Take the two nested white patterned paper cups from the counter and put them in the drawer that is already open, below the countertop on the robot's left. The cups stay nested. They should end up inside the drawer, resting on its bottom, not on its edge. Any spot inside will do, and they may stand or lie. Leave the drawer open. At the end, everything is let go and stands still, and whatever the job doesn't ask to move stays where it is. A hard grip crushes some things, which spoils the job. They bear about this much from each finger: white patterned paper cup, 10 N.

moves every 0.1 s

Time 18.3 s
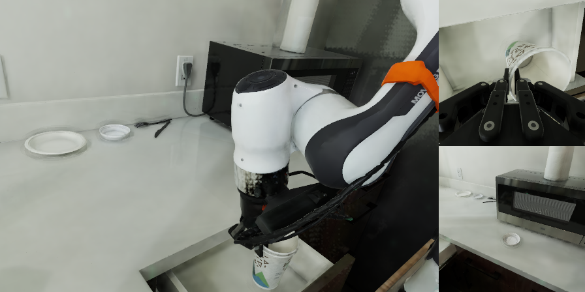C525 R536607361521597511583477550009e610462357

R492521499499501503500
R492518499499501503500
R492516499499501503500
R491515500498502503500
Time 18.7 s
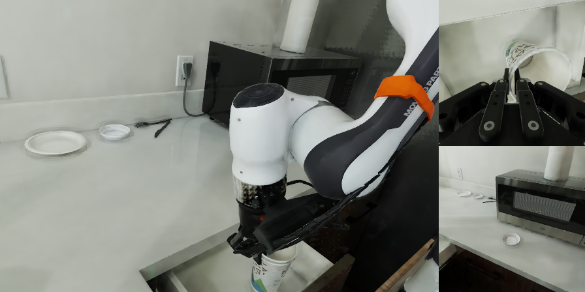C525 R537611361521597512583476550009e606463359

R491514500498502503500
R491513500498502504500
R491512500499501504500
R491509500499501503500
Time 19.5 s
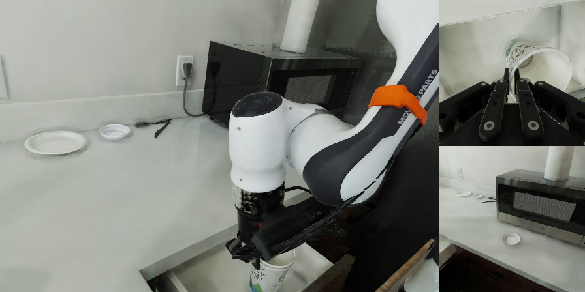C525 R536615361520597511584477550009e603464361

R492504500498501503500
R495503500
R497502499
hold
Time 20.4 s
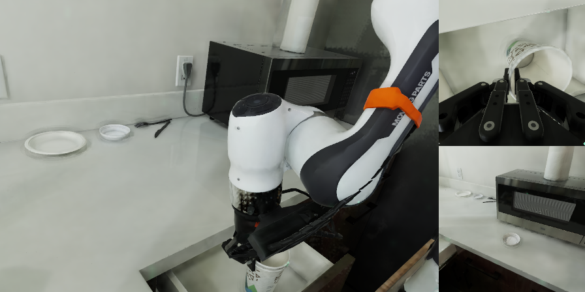C525 R534616361518598509585480549009e602465362

hold
hold
R501499501501500500531
R501499501501500500531
R501499501501500500528
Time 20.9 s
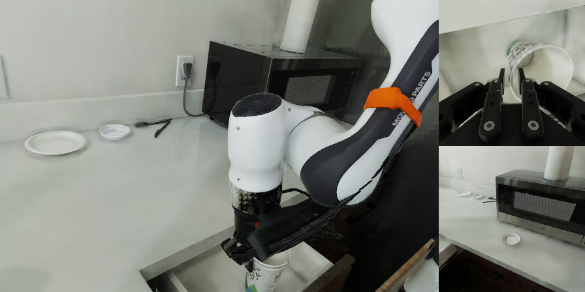C525 R534616361518598510585480549026e602465362

R501499500500500500519
R501499500500500500510
hold
hold
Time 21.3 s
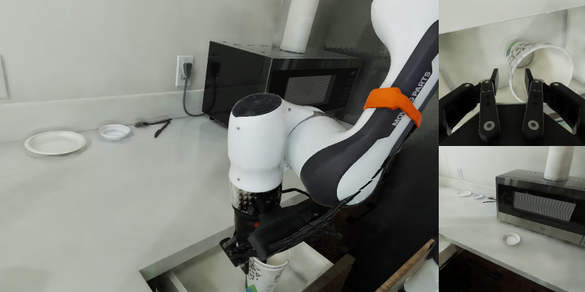C525 R534616361518598510585480549041e602465362

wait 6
R500490499
R498480498
R497463497
R497449496
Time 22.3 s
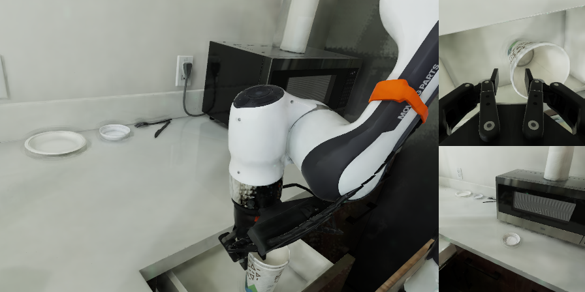C525 R533611360517598510585481549041e606463359

R497438497
R497433497
R499432497
R500433496
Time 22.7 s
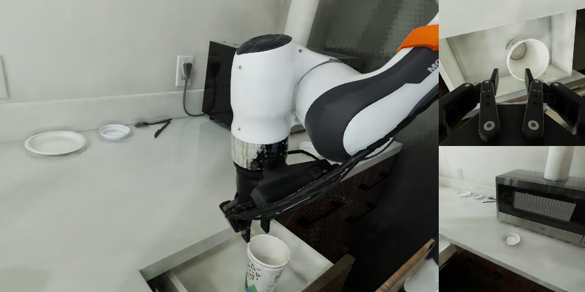C525 R531593361516598511585480548041e618460353

R502452495
R502471494498499498500
R503488493497499497500
R502498492497499497500
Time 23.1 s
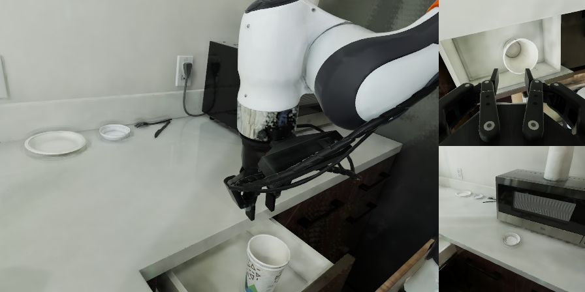C525 R532583362516598513586480548041e625459349

R501501492496499497500
R501501492496499497500
R500501493497499498500
R498500495498499498500
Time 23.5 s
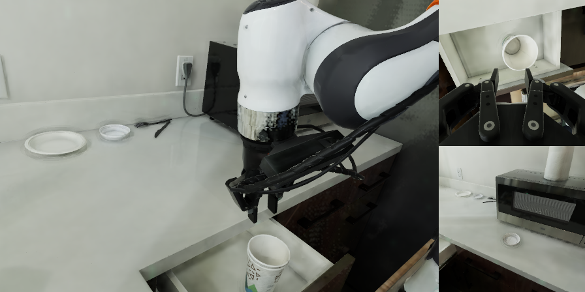C525 R532583360517598511585479549041e625459349

R497500497
R498500499
hold
hold
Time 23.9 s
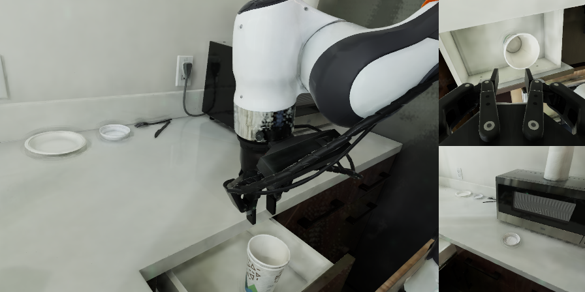C525 R532583359519598510584479549041e624459350

hold
hold
hold
hold
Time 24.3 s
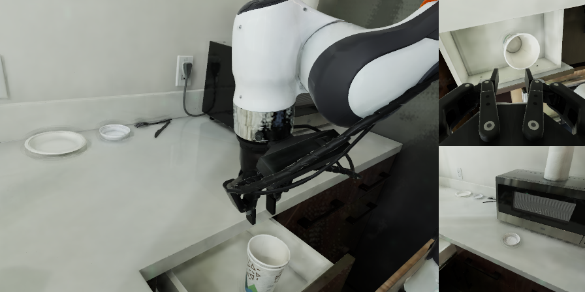C525 R532584359519598510584479549041e624459350

hold
hold
hold
hold
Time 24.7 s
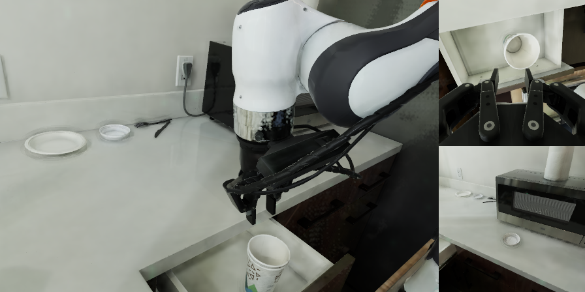C525 R532584359519598510584479549041e624459350

hold
hold
hold
hold
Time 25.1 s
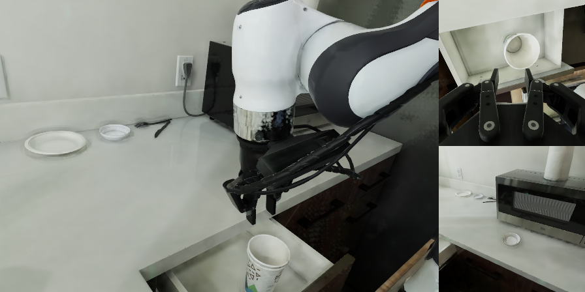C525 R532584359519598510584479549041e624459350

done
